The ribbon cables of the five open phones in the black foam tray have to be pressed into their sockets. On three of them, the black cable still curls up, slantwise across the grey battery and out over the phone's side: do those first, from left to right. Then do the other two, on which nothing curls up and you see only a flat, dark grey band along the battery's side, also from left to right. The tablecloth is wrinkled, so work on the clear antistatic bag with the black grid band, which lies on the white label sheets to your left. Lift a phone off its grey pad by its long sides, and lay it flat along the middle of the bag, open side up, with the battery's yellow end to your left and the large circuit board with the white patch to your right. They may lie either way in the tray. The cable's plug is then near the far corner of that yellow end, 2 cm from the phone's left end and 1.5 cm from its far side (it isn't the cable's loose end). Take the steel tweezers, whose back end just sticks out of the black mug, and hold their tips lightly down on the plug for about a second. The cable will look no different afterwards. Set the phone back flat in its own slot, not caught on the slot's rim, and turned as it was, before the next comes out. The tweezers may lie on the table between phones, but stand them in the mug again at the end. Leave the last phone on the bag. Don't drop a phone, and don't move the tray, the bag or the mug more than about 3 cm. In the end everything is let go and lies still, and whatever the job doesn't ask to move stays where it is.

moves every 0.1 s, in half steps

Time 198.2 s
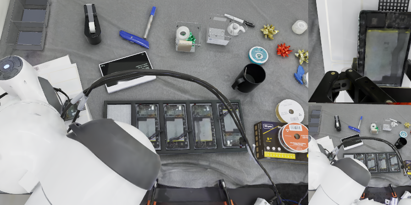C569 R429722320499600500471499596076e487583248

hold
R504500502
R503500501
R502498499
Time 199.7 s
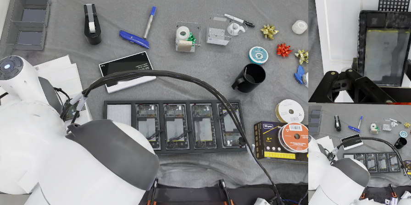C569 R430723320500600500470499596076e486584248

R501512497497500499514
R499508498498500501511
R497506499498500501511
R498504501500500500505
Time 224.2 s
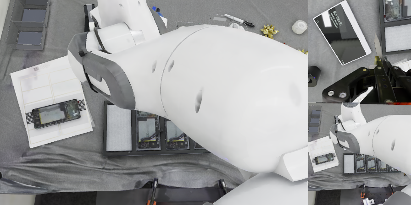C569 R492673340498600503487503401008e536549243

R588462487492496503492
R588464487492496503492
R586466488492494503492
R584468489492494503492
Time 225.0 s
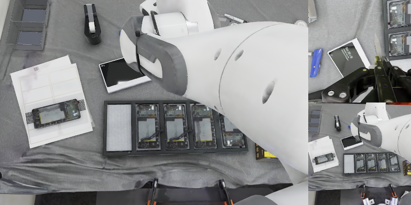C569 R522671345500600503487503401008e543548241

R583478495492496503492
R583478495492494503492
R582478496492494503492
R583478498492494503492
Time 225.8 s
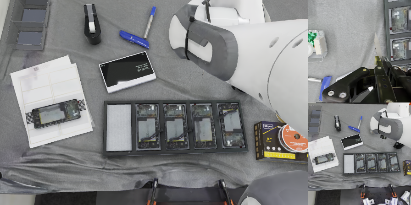C569 R551671347502600502486503401008e548548242

R582484515492494503492
R583486517492494503492
R584488518492494503492
R583488519492494503492
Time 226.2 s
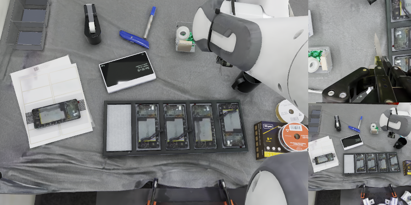C569 R564671349503600502487503401008e550548244

R584488521492496503492
R581488520492496503492
R578488523493496504492
R569488521493494504492
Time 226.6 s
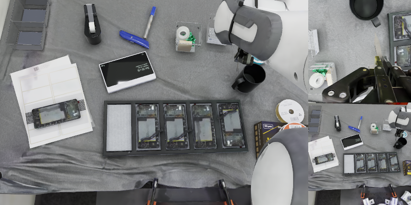C569 R580672352505600502486503401008e553550248

R558488519493494504492
R544486519494496506492
R530486516493496507492
R521484513493496507492
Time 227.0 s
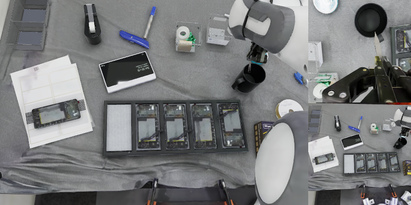C569 R590672353507600501487502401008e555552251

R515484512494496509492
R509484511496496508492
R507484510496496508492
R506484508494496509492
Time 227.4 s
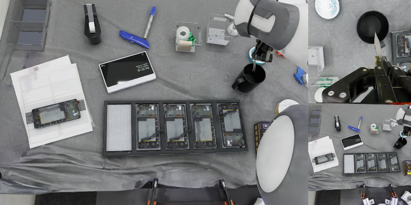C569 R593672354507600501487502401008e556553252

R506484508495496511492
R506484508495496511492
R500484507497496509492
R493484507497496509492
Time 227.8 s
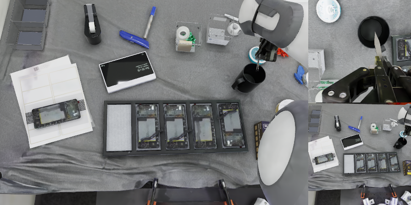C569 R596672355507600501487502401007e557554253

R487484506495496511492
R484484506495496511492
R484484506495498511492
R484484506497498509492
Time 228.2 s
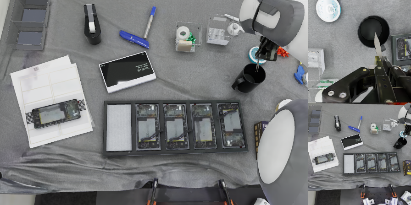C569 R596672355506600500488501401007e557554253

R486486504496498508492
R489492502497498507492
R493498500
hold
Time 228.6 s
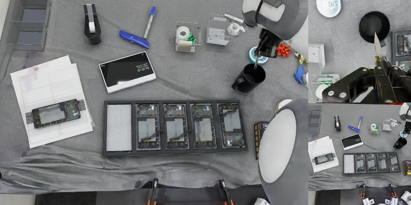C569 R595670356503600499489500401007e557554253

R501504497
hold
hold
hold
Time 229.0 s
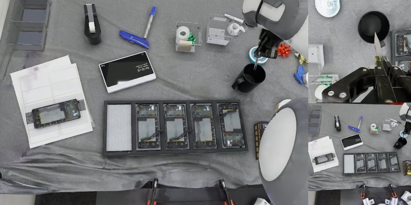C569 R595671355503600499489499401007e558555254

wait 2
R499528498
R497558499501500504492
R497576499502500506492
R501586502
R505580504
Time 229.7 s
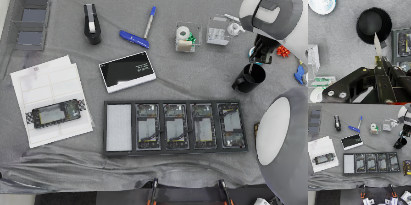C569 R594680355499600497488497401007e559557258

R502566503
R502552503
R501538504
R501530502506500498492
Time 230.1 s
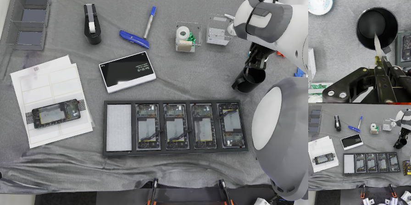C569 R594688355499600497488497401007e559560262

R501526502506500498492
R503522501
R503522501
R502524499
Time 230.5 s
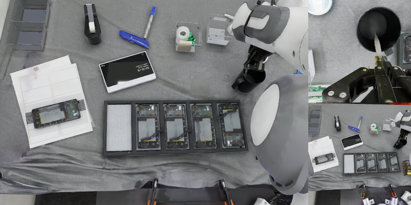C569 R594690355499600497488497401007e560561263

R502522499
R500516500
R500512500
R500506500505500497524
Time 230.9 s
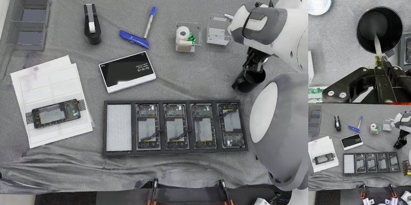C569 R594692355499600497488497401008e560562264

R503504501505500497524
R503504501505500497523
R503504501505500497513
R501504497
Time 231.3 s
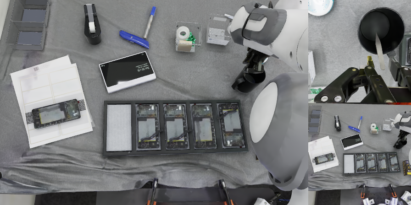C569 R594693356500600499488499401032e560562264

R499502496
R499500496
R498496497
R499494498
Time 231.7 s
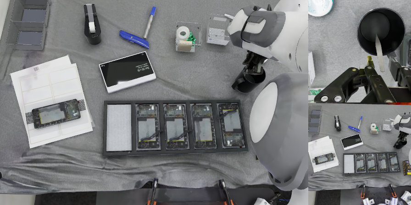C569 R594694356500600499488499401032e560562264

R499494498
R499494498
R498496497
R498498497
hold
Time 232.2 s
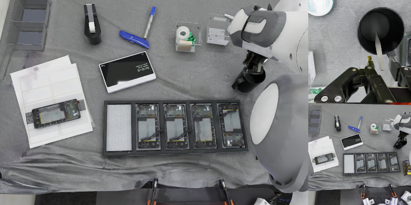C569 R594693356500600500488500401032e560562263

hold
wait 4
R493476497500504500500
R483452497500510500500
R456446488500522500500
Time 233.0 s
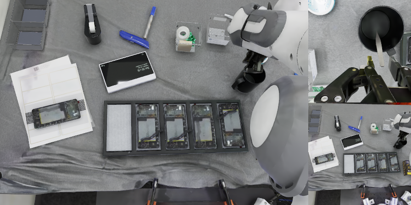C569 R593690356500600501487501401032e559560262

R431446479498534501500
R423460472497534502500
R416474467494538502500
R415484466494542502500
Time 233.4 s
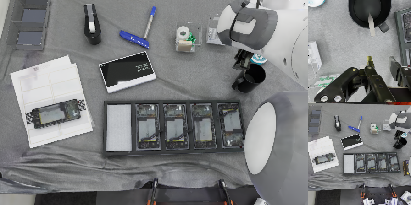C569 R581684355500600501471501404032e555556257

R425492466494540502500
R423496467496540501540
R421498468497542499540
R430498475497540499540
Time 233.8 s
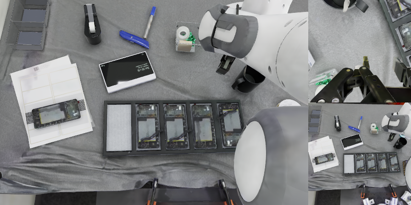C569 R568684351499600499453499412050e551553253

R427498477499542498540
R423498479501544497532
R430500482502540499522
R427500481502540499512
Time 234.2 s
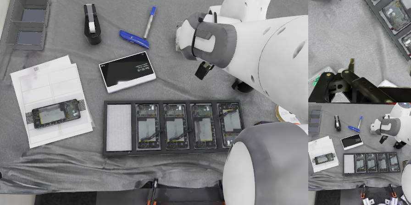C569 R556684347499600498437498423085e548552251

R425500481502542499500
R431500483502540499500
R424500483502542499500
R420500481502544499500
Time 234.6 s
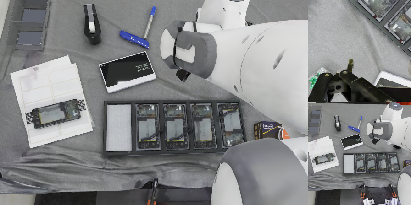C569 R545685345499600498424498435087e545551249

R427500484502540499500
R422502485502540499500
R420504484502542499500
R428504486502540499500
